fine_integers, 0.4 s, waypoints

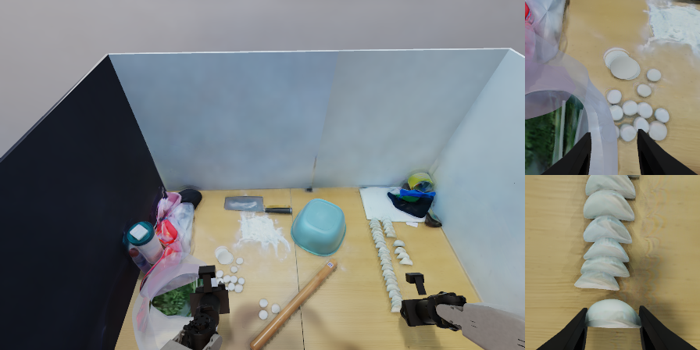R 396 -392 48, 25 1 -97, 4 -100 0, 41. L 450 211 125, 76 7 -64, 8 -100 0, 36. Base. Camera 157 61 927, 68 0 -73, 0 -100 0
39569,-39151,4779,-31079,-617,-3982,4061,45038,21105,12535,-28110,-1156,-13099,3558,0,0,0

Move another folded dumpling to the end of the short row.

46179,-44750,4829,-31080,-331,-3855,3957,45011,21090,12529,-28116,-1146,-13084,3588,0,0,-4
